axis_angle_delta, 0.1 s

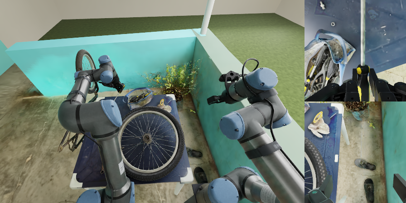R 375 -358 414, 46 1 -89, 3 -100 1, 87. L 760 237 188, 6 -13 -99, 44 89 -9, 19. Camera -88 15 969, 67 -4 -74, -7 -100 -2

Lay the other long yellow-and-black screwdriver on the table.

left position: -1.0 6.4 -2.8; rotation: 0.26 0.22 0.94 9.7; gripper: 0.0
